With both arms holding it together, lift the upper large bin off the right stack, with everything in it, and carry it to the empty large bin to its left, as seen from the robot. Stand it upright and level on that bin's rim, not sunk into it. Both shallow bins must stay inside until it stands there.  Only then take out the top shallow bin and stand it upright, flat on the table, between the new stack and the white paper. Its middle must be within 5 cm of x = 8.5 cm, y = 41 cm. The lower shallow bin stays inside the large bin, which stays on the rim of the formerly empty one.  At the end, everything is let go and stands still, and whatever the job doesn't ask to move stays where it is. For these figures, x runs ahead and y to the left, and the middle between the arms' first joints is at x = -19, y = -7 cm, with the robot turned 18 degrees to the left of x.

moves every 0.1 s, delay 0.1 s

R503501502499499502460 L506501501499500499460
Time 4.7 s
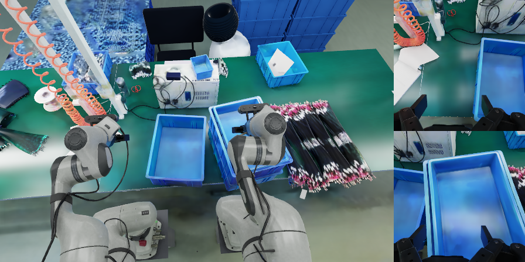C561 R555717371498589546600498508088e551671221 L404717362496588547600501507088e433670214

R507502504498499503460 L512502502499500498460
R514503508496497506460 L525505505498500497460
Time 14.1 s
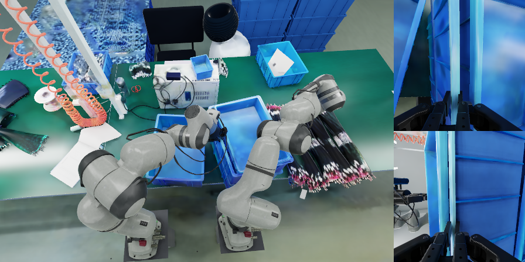C561 R606751397412542478541591510010e585689346 L531755378542590510587456522016e438646288

R501481500 L499480502
R501484501 L499484502
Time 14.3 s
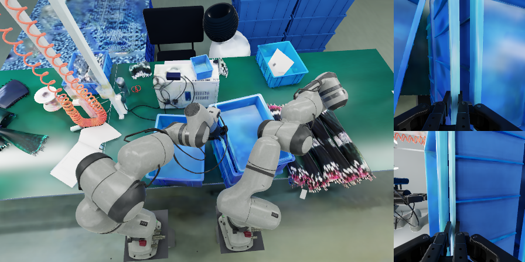C561 R606748397412542478541591510010e585688345 L531752378542590510587456522016e437645287

R501490501 L500489502
R501493501 L500493502
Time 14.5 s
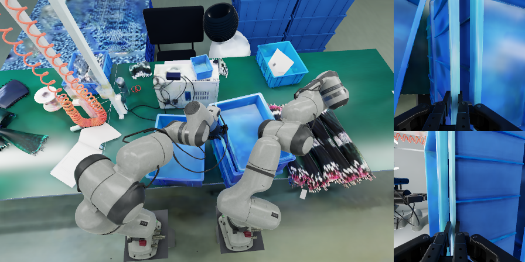C561 R606747397412542478541591510010e585688345 L531750378543590510587456523016e437645286

R501495500 L499495502
R501495500 L499495501
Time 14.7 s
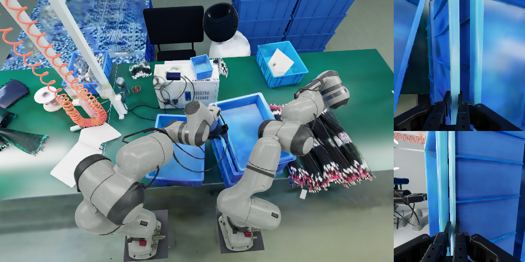C561 R606747397412542478541591510010e585687345 L531750378543590510587456522016e437645286

R501495500 L499495501
R501495500 L499495501
R501495500 L499495501
R501495500 L499495501
R496495500 L494495502
R492495499 L489495503500501501490
R481495497500502500490 L478495504500502500490
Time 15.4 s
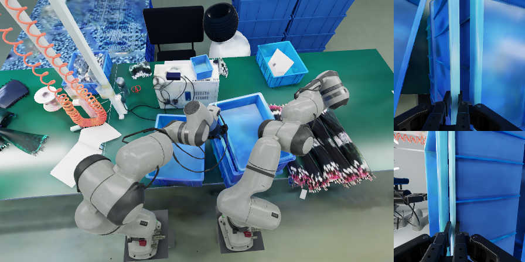C561 R605747397412542478541591510009e584686345 L529750378542590510587457522016e436645285

R475495495500503500490 L471495505500503500490
R469496494501504500490 L465495505501503500490
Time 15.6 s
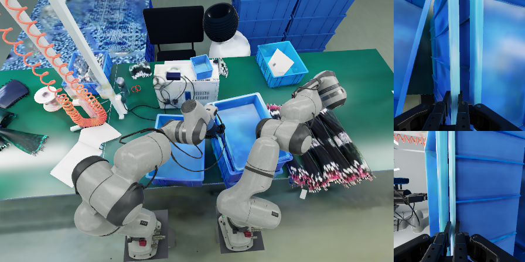C561 R599746397412542479541591509009e579682344 L523750379542590508588457520016e435645284

R468496494501504500490 L465495505501503500490
R474496494501504500490 L470495504500503499490
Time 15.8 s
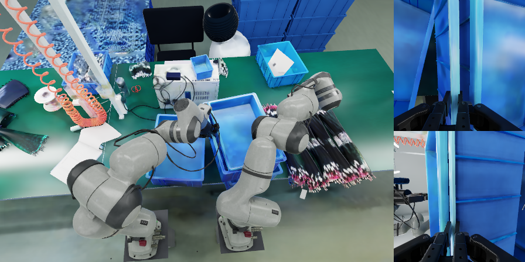C561 R592747396411542482541591508009e574676342 L516750380542590508589457518016e434644282

R474496495500504500490 L470495504500503499490
R471496495500504500490 L468494505501503500490
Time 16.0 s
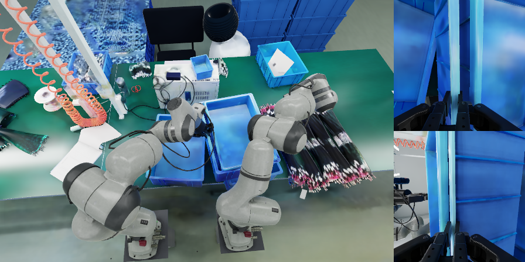C561 R587747395411542484541591507009e570671340 L510751381543590506589457516016e433644280

R467496495501504500490 L463494506501503500490
R476496496501503499490 L474494505
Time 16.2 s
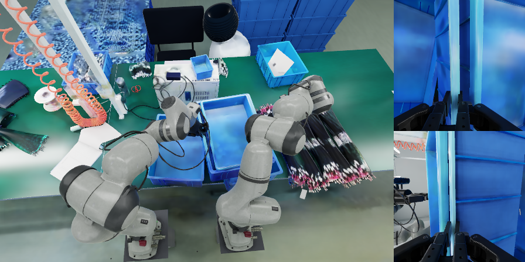C561 R579747395410542486541591506009e566667337 L503751382542590506589457514016e432644279

R478495496500503500490 L476494505500503499490
R475496495500504500490 L473494505501503499490
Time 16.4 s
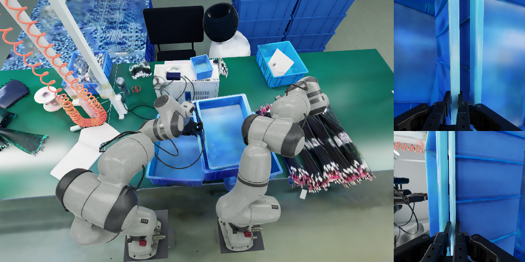C561 R576747394410543487542591506009e563663334 L498751383543590505589457513016e431644278

R465496494500504500490 L463494506501504499490
R475496497501503500490 L473493505
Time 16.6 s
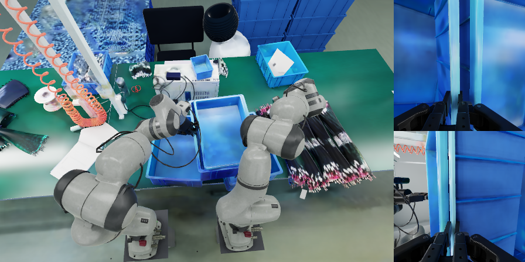C561 R568747393410542489542591505009e560660330 L490751384543590504590457510016e430644278

R478495497501504500490 L477493505500502500490
R475496496500504500490 L473493506501503500490
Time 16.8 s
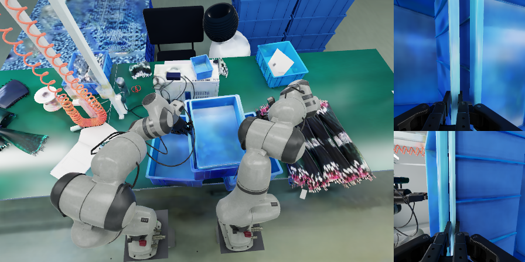C561 R564747392410543491542591504009e558656326 L487751384543590503590457509016e429643277

R464496496500505500490 L462494507500504500490
R474495498500503500490 L472493506
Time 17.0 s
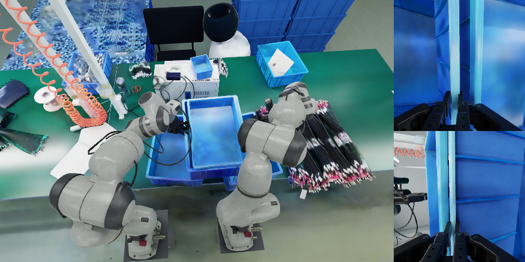C561 R556747391410543493543590503009e557654321 L478751386543590502590457507016e429643277

R478496497501504501490 L477493506501502500490
R475495497501504501490 L473494507501503500490
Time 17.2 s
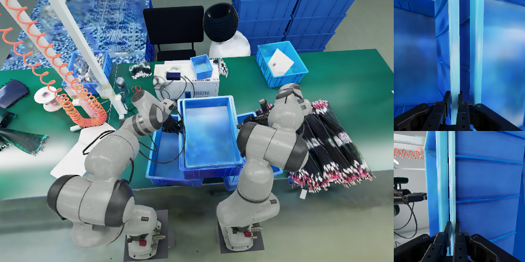C561 R552747391410543494543590502009e556651316 L475751386543590501590457505016e428643278

R463495496500505501490 L462494508501504499490
R473496498500503500490 L472494506
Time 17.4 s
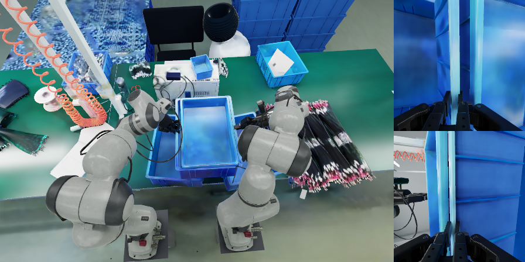C561 R544747390410543497543590501009e556649311 L466751387543590500590457503016e427643278

R478496498501503500490 L477494506500502500490
R475495497501504501490 L474494507500503500490
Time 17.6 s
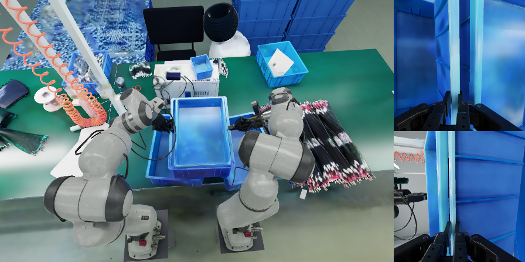C561 R540747389410543498543590500009e556647306 L462751388543590500590457501016e426643279

R463495496500505501490 L462495508500504500490
R473495498500503501490 L472495506
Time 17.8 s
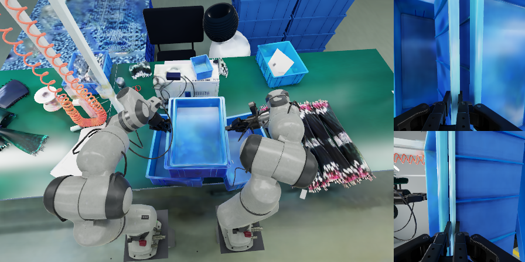C561 R532747389410543501543590499009e557646302 L454751389543590498590457499016e425643280

R478496498501503500490 L477495506501502500490
R474495498501504501490 L473494507501503500490
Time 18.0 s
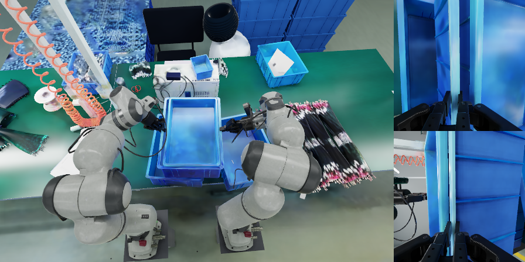C561 R529747388410543502543590499009e558645297 L451751390543590498590457498016e425644282

R462495496500505501490 L462494508500504500490
R473495498500503501490 L473494506
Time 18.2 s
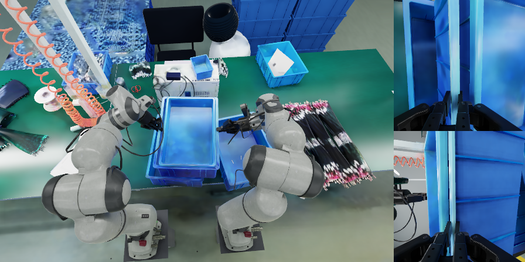C561 R520747387410543505543590497009e558645294 L442751391543590496590457495016e424644283

R479497501 L479496505
R480497501 L479497504
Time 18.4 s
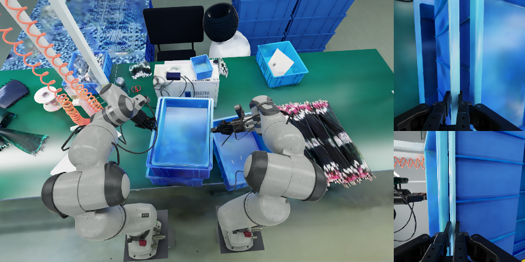C561 R517748387410543505543590497009e558644292 L439751392543590496590457494016e423644285

R477498501 L477497503
R482500501 L481499503
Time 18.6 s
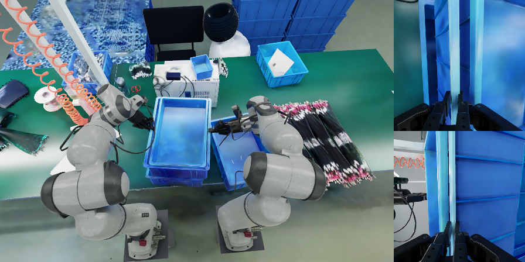C561 R511748387410543505543590497009e557644292 L433752392543590496590457495016e422644286

R489501502 L489501504
R490502501 L490501504
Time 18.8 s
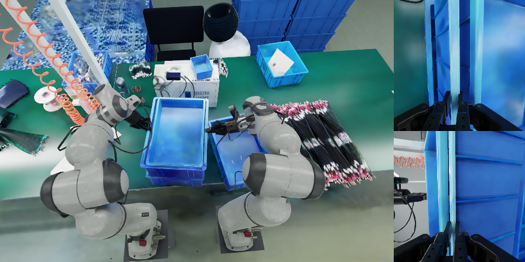C561 R509749387410543506543590497009e557644292 L431753392543590496590457494016e422644287

R493503502 L492502504
R498503502 L497502504
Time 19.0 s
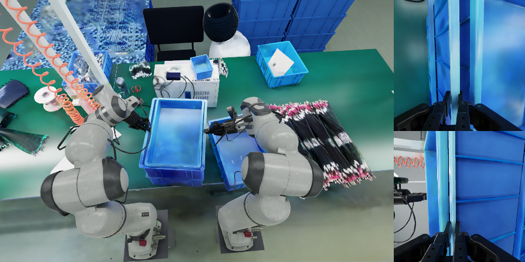C561 R507751387410543506543590497009e556644293 L429755392543590496590457494016e421644288

R500503502 L499503504
R500502502 L499502503
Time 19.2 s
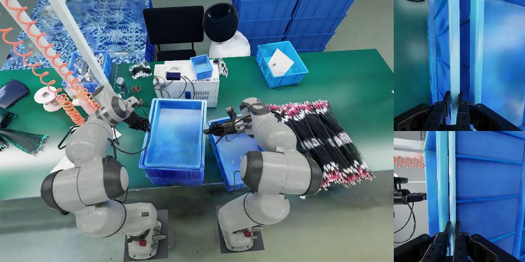C561 R507753387410543506543590497009e556644295 L430757392543590495590457494016e421645288

R499501502 L499501504
L499499504
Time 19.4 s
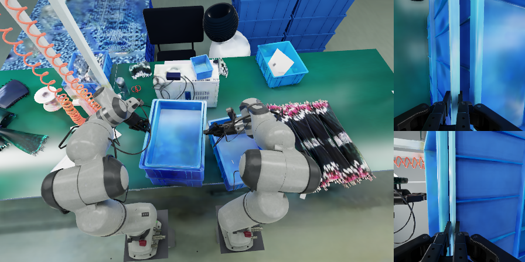C561 R507754387410543506543590497009e555645296 L430757392543590496590457495016e421645289

R500501502 L499501503
R500502501 L499504503
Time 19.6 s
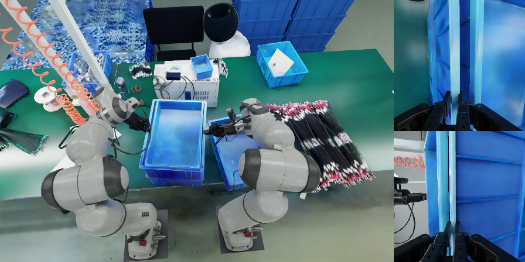C561 R507754387410543506543590497009e555645296 L430757392543590496590457495016e421645289

R500502501 L499504503
R500502501 L499504503
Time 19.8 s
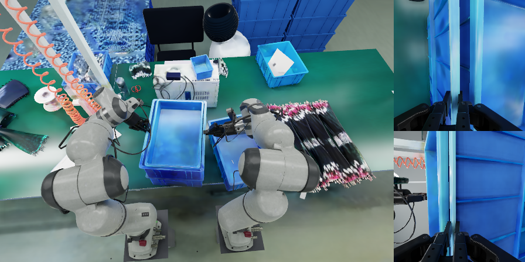C561 R507754387409542506542591497009e555645296 L430757392543590496590456495016e421645289

R500502501 L499504503
R500502501 L499504503
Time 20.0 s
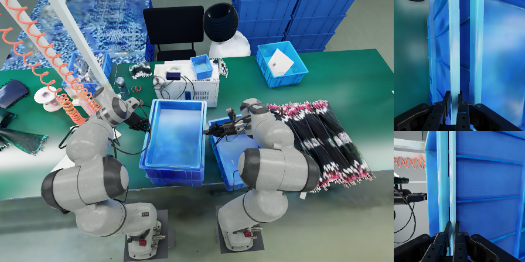C561 R507754387409542506542591497009e555645297 L430757392543590496590456495016e421645289

R500502501 L499504503
R500502501 L499504503
R500502501 L499504503
R500502501 L499504503
R500502501500501499540 L499503503501500500514
R500502501500501499540 L499503503501500500510
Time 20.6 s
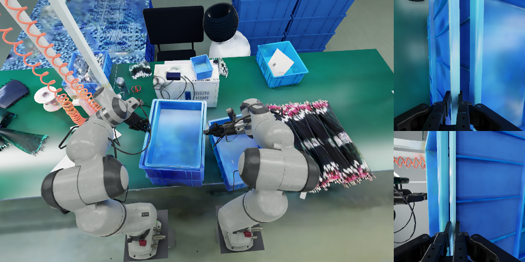C561 R508754387409542506542591497011e555645297 L430757392544590496590456495016e421645289

R503500501500500500540 L498501503501500500510
R506495499500500501540 L497497502
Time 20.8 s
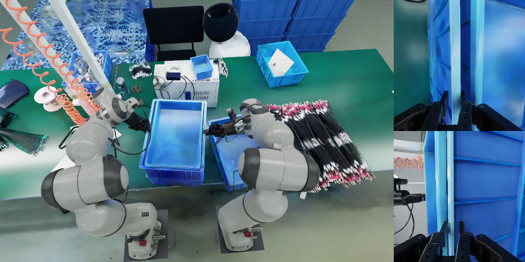C561 R507754387410543506543590497030e555645297 L429758393543590497590456494026e421645289

R516492500500500500540 L495489501
R522489498500500500540 L492483500
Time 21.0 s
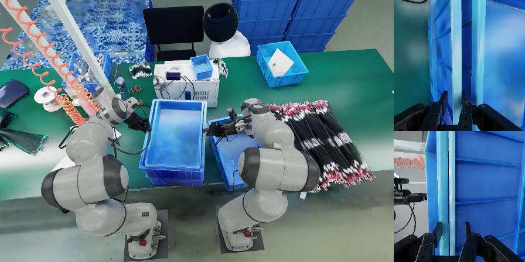C561 R510754388410543507543590498050e556645296 L429756393544590497590456494025e421645289

R527482497499500500538 L494478497500500502500
R530480497499500500528 L499475495500500504500
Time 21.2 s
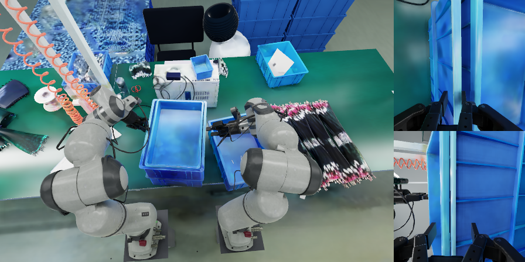C561 R516751387410542507542591497069e557645294 L427752393543590497590457494025e421644287

R528475497499500500518 L508480496500500506500
R526474497499500500509 L513487498500500506500
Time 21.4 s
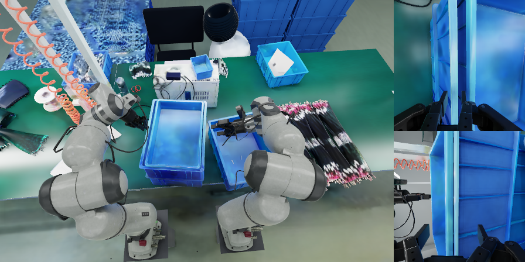C561 R522746387410542507542591497088e559644291 L428747392540592498592460494025e422644283

R514484497 L509497500500500504500
R512486497 L508502500500500504500
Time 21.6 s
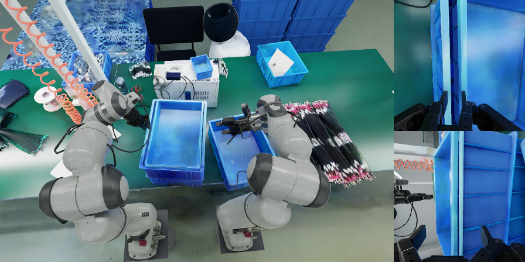C561 R526741387410542507542591497088e560644288 L431746392537593497593463494025e423644282

R514486497 L510503499500500506500
R517481498 L513505500500500505500
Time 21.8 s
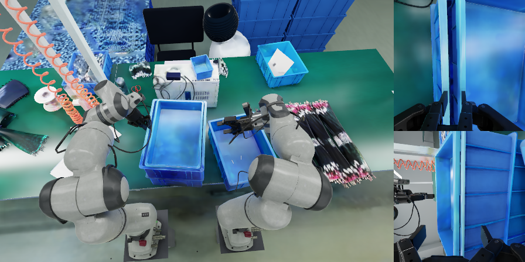C561 R528739386410543507543590497088e561644286 L433747392533594497594466493025e423644281

R515483497 L510507500500499503500
R507492498 L502510500
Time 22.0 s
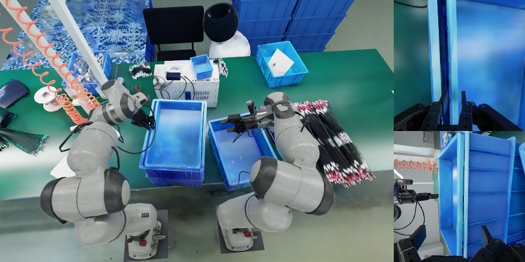C561 R531735386410542507542591497088e562644285 L435748391532595497595468494025e424644281

R505495499 L505510501
R504497499 L508510501
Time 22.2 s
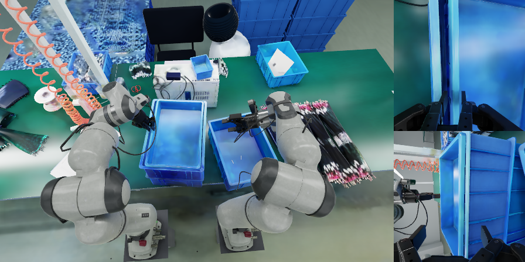C561 R532734386410543507542591497088e562644284 L436751391531595497595469494025e424644281

R503498498 L508509501
R501499498 L505505501
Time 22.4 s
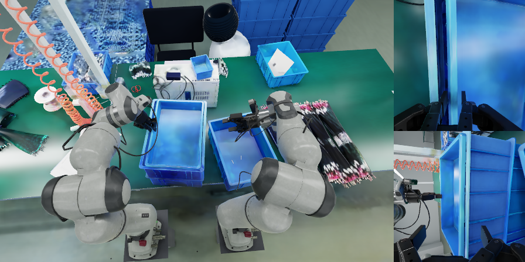C561 R532734386410542507542591497088e562644284 L438753391531595497595469494026e424644282

R501499498 L504505501
L503506501
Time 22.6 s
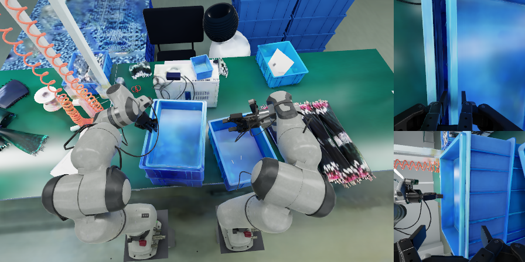C561 R532734386410542507542591497088e562644284 L438753391531595497595469494026e424644282

L504507501
L503506501
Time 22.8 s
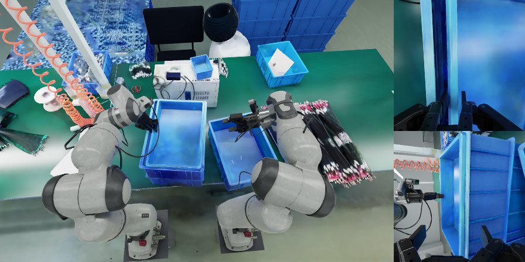C561 R532734386410543507542590497088e562644284 L439755391531595497595469494026e424644283

L502505501
L502507501
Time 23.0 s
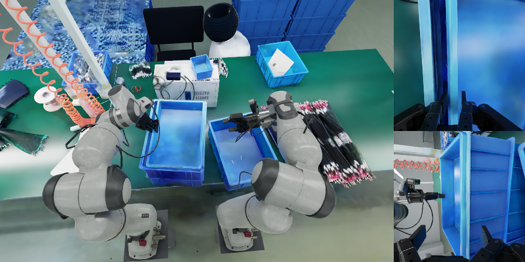C561 R532734386410543507542590497088e562644284 L439756391531595497595469494026e424644283

L501505502
L500501502
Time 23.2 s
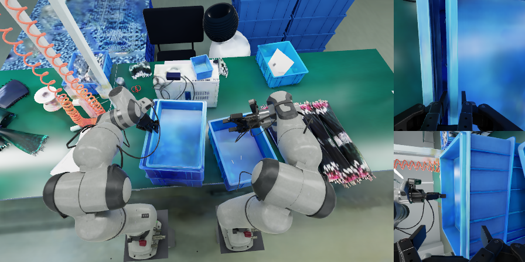C561 R532734386410543507542590497088e562644284 L439757391531595497595469494026e424644284

hold
hold
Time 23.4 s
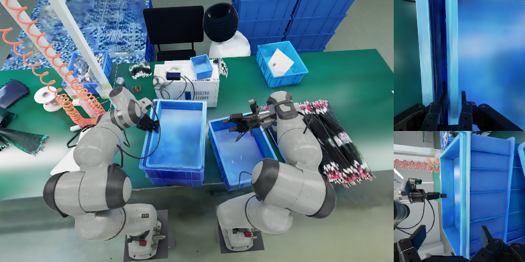C561 R532734385410543507542590497088e562644284 L439757391531595498595469494026e424644284

hold
hold
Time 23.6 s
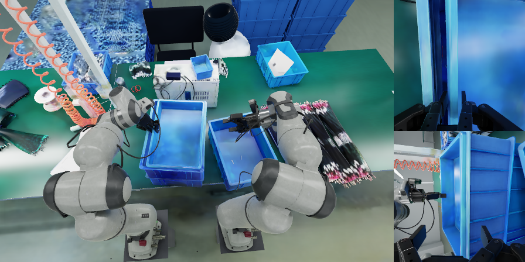C561 R532734385410543507542590497088e562644284 L439757391531595497595469494026e424644284

L498501500500500500474
L496501500500500500474
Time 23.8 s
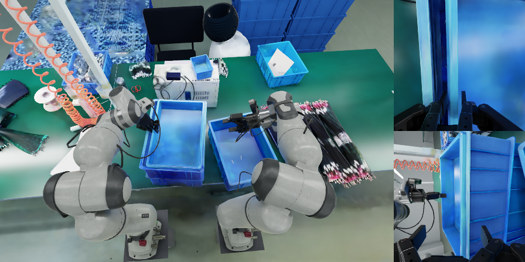C561 R532734385410543507542590497088e562644284 L439757391531595498595469494023e424644284

L497501500500500500477
L500501500500500500483
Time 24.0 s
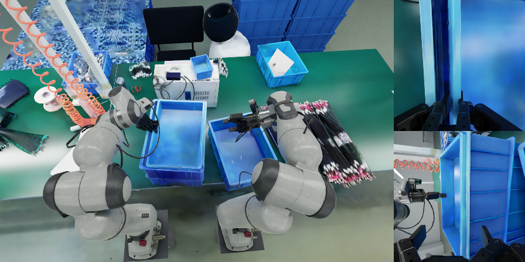C561 R532734385410543507542590497088e562644284 L438757391531595498595469494017e424644284

L499499500500500500483
L499496500500500500483
L497490500
L495484500
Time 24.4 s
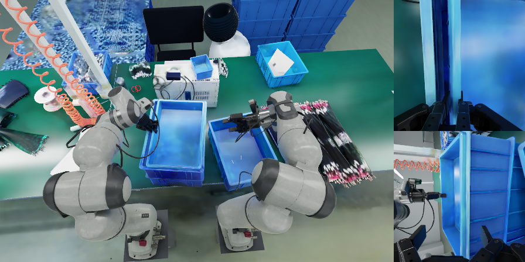C561 R532734385410543507542590497088e562644284 L438757391531595497595469494017e424644284

L494476500
L494472500
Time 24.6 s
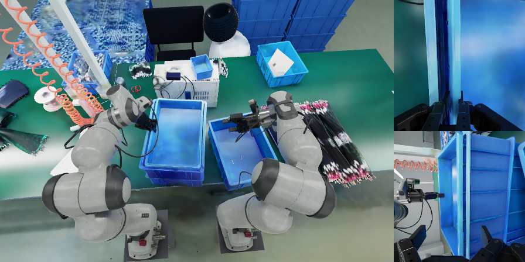C561 R532734385410543507542590497088e562644284 L437753391531595498595469494017e424644282

L495468500
L495467500
